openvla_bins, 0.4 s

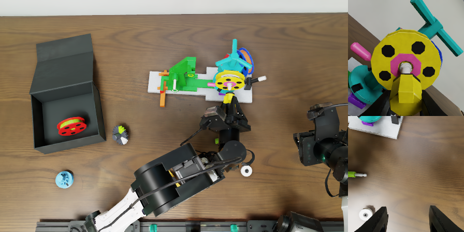R 322 49 723, -10 -26 96, 98 -18 6, 38. L 163 -44 842, 9 -94 32, 69 -17 -70, 24. Camera 915, -2 -33 -94

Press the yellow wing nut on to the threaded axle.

128 128 128 128 128 128 107 127 126 130 130 128 127 0
